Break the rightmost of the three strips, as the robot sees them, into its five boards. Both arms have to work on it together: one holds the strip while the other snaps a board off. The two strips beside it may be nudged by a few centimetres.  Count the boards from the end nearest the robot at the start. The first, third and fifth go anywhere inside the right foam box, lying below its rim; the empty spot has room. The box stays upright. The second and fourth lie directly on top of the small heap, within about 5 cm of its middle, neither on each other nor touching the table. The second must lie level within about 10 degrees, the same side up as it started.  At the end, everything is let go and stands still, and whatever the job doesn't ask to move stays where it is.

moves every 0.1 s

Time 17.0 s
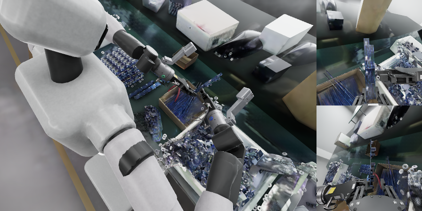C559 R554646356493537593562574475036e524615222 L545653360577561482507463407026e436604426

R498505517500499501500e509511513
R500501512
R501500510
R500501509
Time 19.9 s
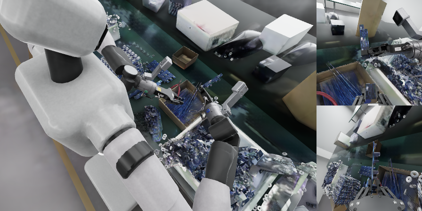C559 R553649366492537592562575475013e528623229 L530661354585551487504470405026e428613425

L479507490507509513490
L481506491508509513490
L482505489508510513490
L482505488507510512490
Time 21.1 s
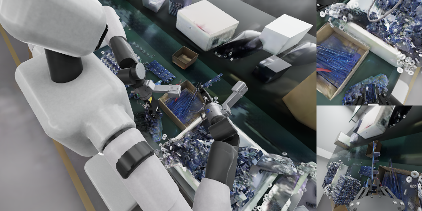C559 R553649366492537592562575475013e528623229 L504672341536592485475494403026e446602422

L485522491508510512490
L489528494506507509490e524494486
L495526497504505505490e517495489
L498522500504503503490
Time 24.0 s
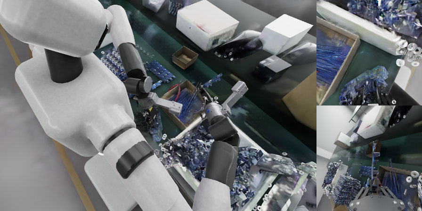C559 R553649366492537592562575475013e528623229 L500681339520598491463499407034e456597416

L524461524495493492509
L531465532493490490509
L533468538492488489506
L532469537491488488500
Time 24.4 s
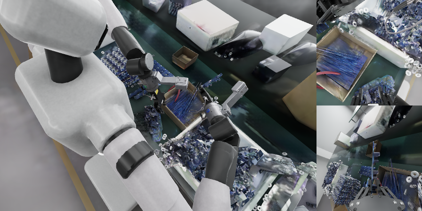C559 R553649366492537592562575475013e528623229 L511667351535592484475493403042e443592424

L532469537491488488500
L532469537491488489500e463508512
L533470537491488489500e468510508
L533471536491487489500
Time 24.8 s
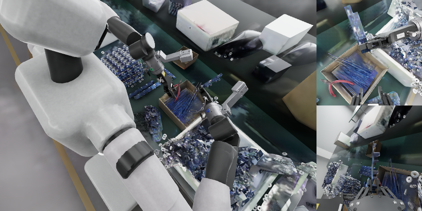C559 R553649366492537592562575475013e528623229 L524655364552583479488483402042e430594429

L535470530491487489500
L538470522491488488500
L543471510492489488500
L545472501492489489500
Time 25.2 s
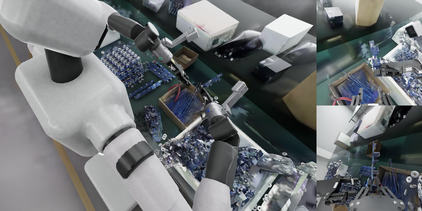C559 R553649366492537592562575475013e528623229 L540644371568571480501472404042e429596429

L542477493493491491500e525515492
L534485492494493493500e523516491
L526490492495495495500
L521497495497497497500
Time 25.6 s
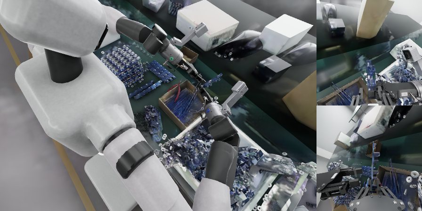C559 R553649366492537592562575475013e528623229 L553638368576563481507464407042e437600426

L518502496
L514505497
L508504498499499500500
L507504499
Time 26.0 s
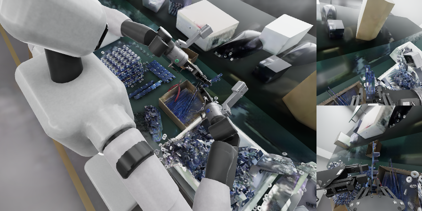C559 R553649366492537592562575475013e528623229 L558639367577562481507463408042e441601424

L506505499
L506506499
L506506499
L507506499
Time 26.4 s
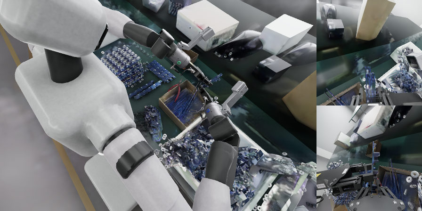C559 R553649366492537592562575475013e528623229 L560641366577562481508463408042e443602423

L507505498
L504503499
L501501500500500500460
L500501501500500500460
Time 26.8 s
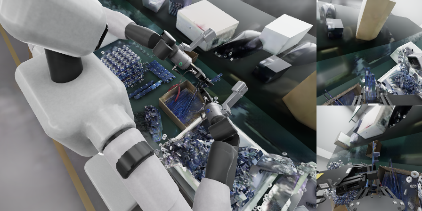C559 R553649366492537592562575475013e528623229 L561642366577562481508462408029e444603423

L500501501500500500468
L500501500500500500474
L500500500500500500474
L500500500500500500474
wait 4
R497503499501498494490
R493506497501495487490
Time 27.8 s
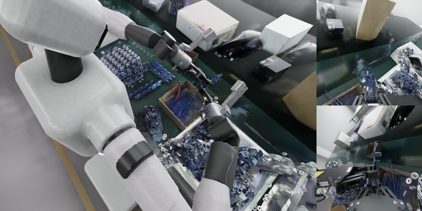C559 R553649366493537593567570477013e528622229 L561642366577561481508462408026e444603423

R489510495501494485490
R487511494500493484490
R491505482499495490490
R496496470499497495490
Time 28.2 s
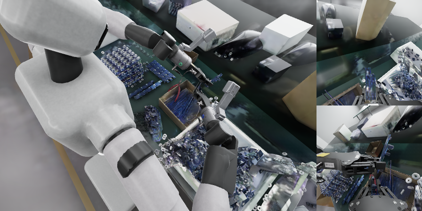C559 R550649361493536593580557484013e526617224 L561642366577562481508462408026e444603423

R506498464497502495490
R509505462495505494490e469490476
R509506465496506494490e463505480
R514506467497509493490
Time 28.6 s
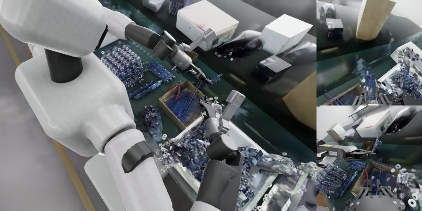C559 R553649350501539592584549478013e518611216 L561642366577562481508462408026e444603423

R518507468496510491490
R514507475497508494490
R515508476496507494490
R518510472495508492490
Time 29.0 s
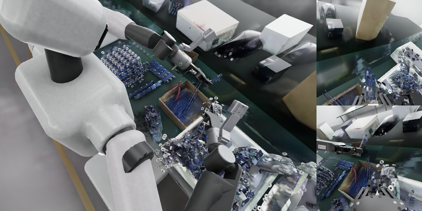C559 R561651338518543588586536465013e505613212 L561642366577562481508462408026e444603423

R518509472495508492490
R518512473495507494490
R520515472494507494490e482502497
R521517470493507494490e483503498
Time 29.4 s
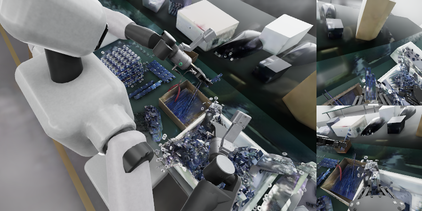C559 R569656327531547583586524454013e498613210 L561642366577562481508462408026e444603423

R512510482496504497490
R513513484495504498490
R518519480493505497490
R521522477492506497490
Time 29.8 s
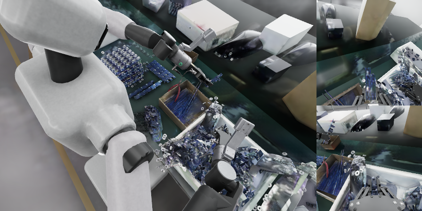C559 R575661319539552576583516447013e496613210 L561642366577562481508462408026e444603423

R518525484492506498490
R516526490491505499490
R508516496494502500490
R507514500495502500490
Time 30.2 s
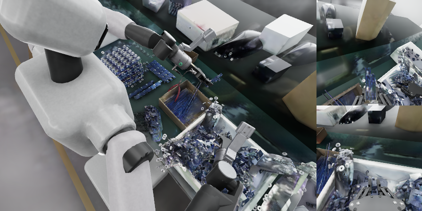C559 R580670315544558568580510440013e499613211 L561642366577562481508462408026e444603423

R508517501495503501490
R507517502495503501490
R506510502497502501490
R504508502497501501490
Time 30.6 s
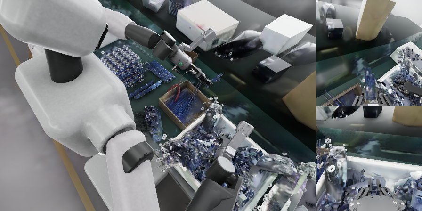C559 R583675316546563563577507437013e504615212 L561642366577562481508462408026e444603423

R504508501497501500490e506506504
R503508502497501501490e505506504
R504507502
R504505502498502500490
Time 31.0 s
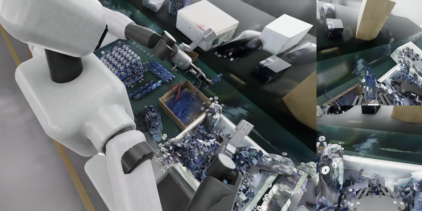C559 R584678316546565560576506435013e506616214 L561642366577562481508462408026e444603423

R503506501
R501505502498501501490
R502505500
R502502501
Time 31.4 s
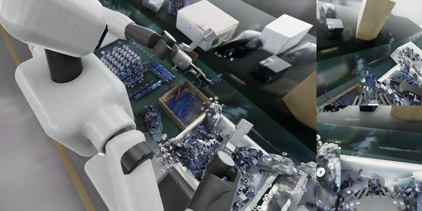C559 R585680317547567558575505434012e508617215 L561642366577562481508462408026e444603423

hold
hold
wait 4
R500500500500500500515
R500500500500500500515
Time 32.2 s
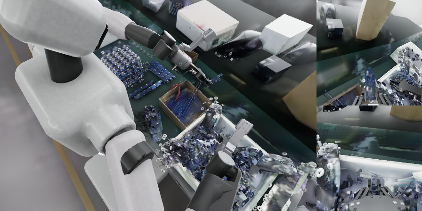C559 R585680317547567558575505434018e508617215 L561642366577562481508462408026e444603423

R500500500500500500512
hold
hold
hold
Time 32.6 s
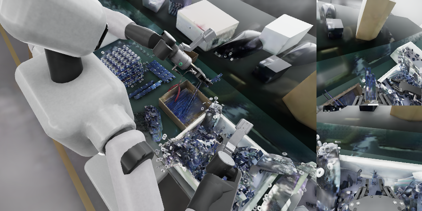C559 R585680317547567558575505434026e508617214 L561642366577562481508462408026e444603423

hold
R494485497505497499500
R488471495509494497500
R479462496512493498500
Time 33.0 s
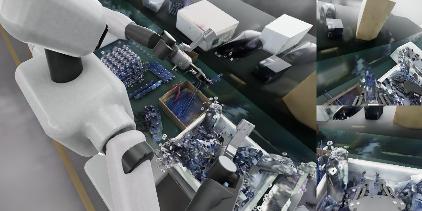C559 R582672317544560567579509440026e503615212 L561642366577562481508462408026e444603423

R473459502514491500500
R470462516513492503511
R469469527511493506511
R471470538511492509507e506513506
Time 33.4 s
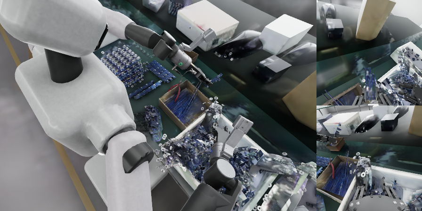C559 R570658325532549581584524452035e497615211 L561642366577562481508462408026e444603423

R479469541511492511500e518516510
R490468541510493513500
R497469538508494515500
R505472534506496515500
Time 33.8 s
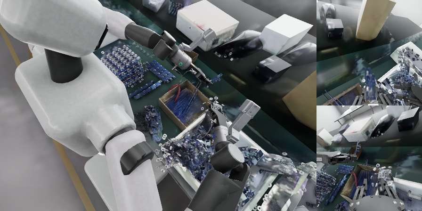C559 R565648339516543589581546463036e506619215 L561642366577562481508462408026e444603423

R508473533505496515500
R510474532504496515500
R511474531504496515500
R510479532504496513500
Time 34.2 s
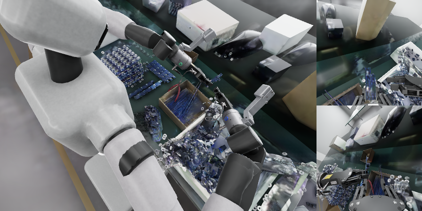C559 R567637353499538592566569472036e526614222 L561642366577562481508462408026e444603423

R509486531503497509500e535486522
R506492520501498504500e519500517
R503494519
R500499520501500501500
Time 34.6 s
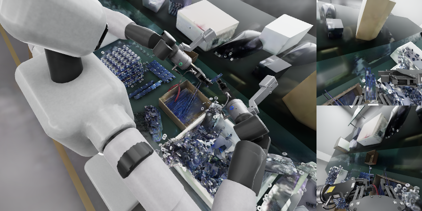C559 R570635362495537593562574473036e535612229 L561642366577562481508462408026e444603423

R498502520
R499499514
R499500511
R499502509
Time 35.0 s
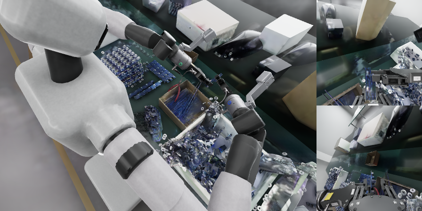C559 R569636367495537593562574474036e536617233 L561642366577562481508462408026e444603423

R499502509
R499501508
R499501507
R499502506
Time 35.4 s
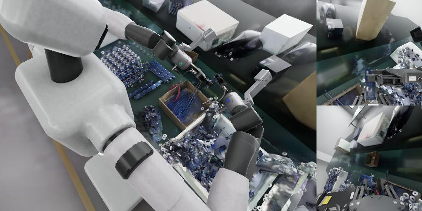C559 R569637370495536593562574474036e537620236 L561642366577562481508462408026e444603423

R499502507
R499502506
R499501503501499500464
R499500501501499500464
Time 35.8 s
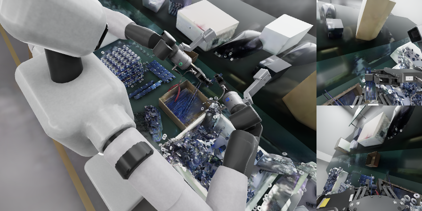C559 R569638371495536593562574475018e537622238 L561642366577562481508462408026e444603423

R499500501500500501476
R499500501500500500489
R498500501500500500489
R499500501500500500489
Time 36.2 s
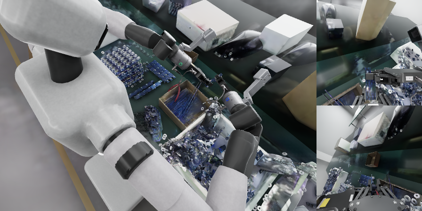C559 R569638371495536593562574475012e537622238 L561642366577562481508463408026e444603423

hold
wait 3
L497503499501497493490
L493506497501495487490
R498502499 L487511495500494485490
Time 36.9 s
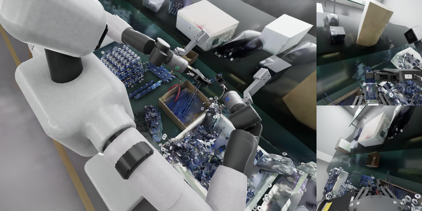C559 R569637372495536593562575475012e537621237 L561642366585551487508463407026e441607423

L486514494500494485490
R502496485 L477517492500497491490
R504490471 L469519491
R503492475 L477512495
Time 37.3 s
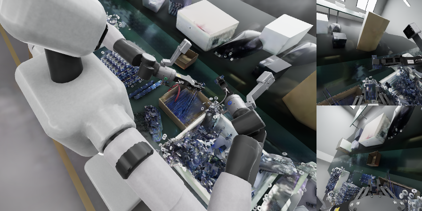C559 R569635365495535593561575475012e535616232 L552647363591541490507462408026e434613423

R500503474497501495490 L480511496503503505490e488503502
R496506468497501491490 L478512496505505508490e488498504
R495510464496501490490 L476511497505505508490
R490521466495502488490 L474512496506507510490
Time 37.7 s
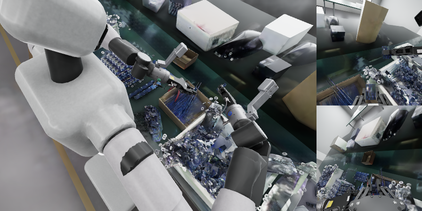C559 R570635355500538593569567472012e531606223 L545651362586549487504468405026e430613425

R490525467495504487490 L471515496507508512490
R491517478497503492490 L480509498505506508490
R493514479498503491490 L480509498505506508490
R494517475497503486490 L475512496506507511490
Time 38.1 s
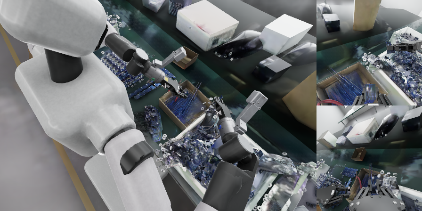C559 R567644344513543589580549465012e515615217 L534656360575563483498476403026e428608427

R493515479497502491490 L480509497505505508490
R494515478497503492490 L483508498505505507490e498499501
R497516473496503489490 L479512497506506509490e499499501
R496518471496503491490 L480509496505506509490
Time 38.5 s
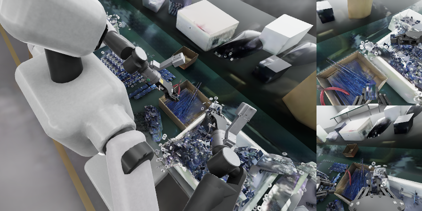C559 R566650334523545586584535459012e501617213 L525661358565574482492483402026e427606427

R500517469495504493490 L481508497505506508490
R502517468494504493490 L480509497505506508490
R503517466494504493490 L479511496505506509490
R501512478497503496490e478497497 L487507497504504506490
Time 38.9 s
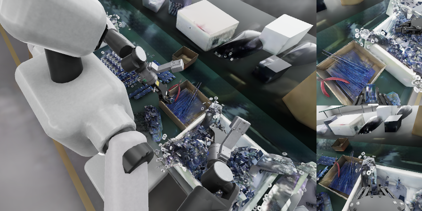C559 R567656323532548582585523453012e491614210 L518664357556581482487487402026e428604428

R503512478496504497490e481498499 L487506497504505505490
R507514473494504496490 L481509496505506507490
R509517468493505496490 L478511496505506509490
R506512478496503498490 L487507497503504506490
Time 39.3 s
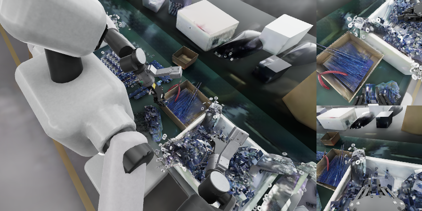C559 R569663312539552576583515447012e484613209 L511667355545588483480491402026e431602428

R507516485495504500490 L483509497505506508490e507502498
R511523486492505499490 L472514496507509512490e512500497
R512528492491506500490 L472521493507509512490
R512526499491505501490 L476526495508509511490
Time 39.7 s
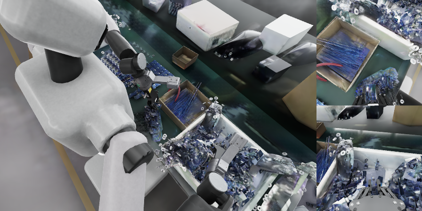C559 R574673306545561565578509438012e486613209 L501674354530595487470496405026e435602426

R507515504495502501490 L484520496505506508490
R506511506496501500490e511510505 L493520498503504505490
R507512505496502501490e510511505 L497522500503503503490
R507511506497502501490 L495523498503503504490
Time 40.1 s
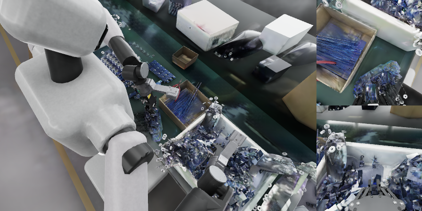C559 R576679307546566559576506435012e490617211 L498682353523597490465499406026e439604424

R506507505498502500490 L495518498502502503490
R503503503 L498515499501502502490
R501499503 L498513499e506499498
R501498502 L498511500501501502490e507498498
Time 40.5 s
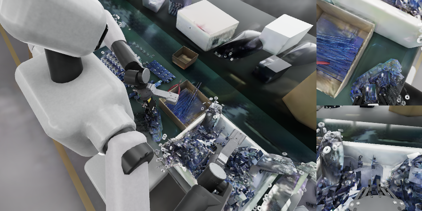C559 R577681308547567558575505434012e492618212 L497687352520598491463499407026e441606423

R500498501 L499508502
R500498501 L500505501
L499506500
L499507500
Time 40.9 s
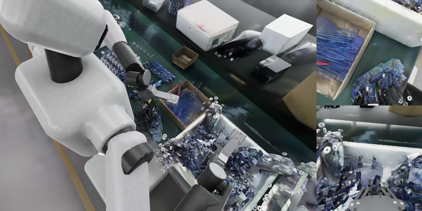C559 R577680308547567558575505434012e492618212 L498689352520598492462500407026e442606423

L498508500
L499507500
L499505500
L499503500
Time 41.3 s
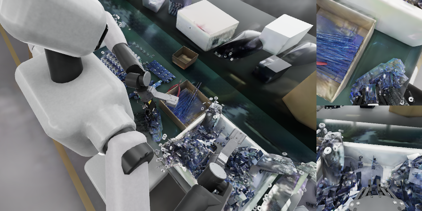C559 R577680308547567558575505434012e492618212 L497691352519598492462500407026e442608422

hold
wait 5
R500500500500500500515 L500500500500500500514
R500500500500500500515 L500500500500500500509
R500500500500500500512 L500500500500500500508
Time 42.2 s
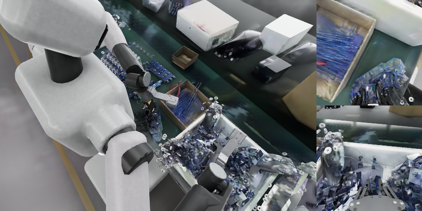C559 R577680308547567558575505434023e492618212 L497692352519598492462500407033e442608422

hold
hold
hold
hold
R496488499503498499500 L500488500
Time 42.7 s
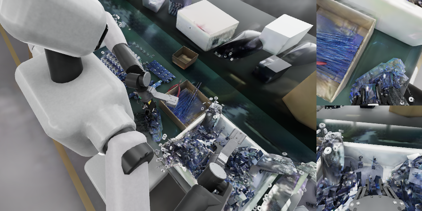C559 R577679308546566559576505435025e491618211 L497691352519598492462499407034e442607422

R493476497506496499500 L500477500
R489465492508495498500 L506463503499498496500
R487459490509495497500 L508457505497496494500
R489465490507496497500 L508460506497495494500
